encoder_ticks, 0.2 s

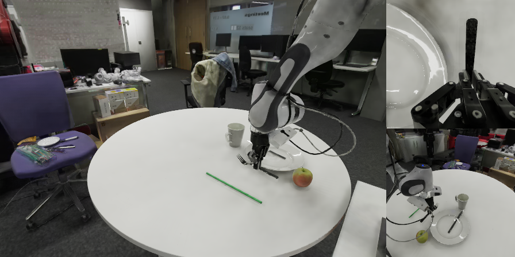R joints -6 22 -6 -138 6 159 -15, 469 -109 51, -3 0 -100, 5 100 0, 12. Camera 174 563 555, 63 -65 -43, -72 -69 -2
1983,2300,1976,474,2118,3862,1880,12

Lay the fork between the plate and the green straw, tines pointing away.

1969,2331,1995,468,2126,3918,1854,0
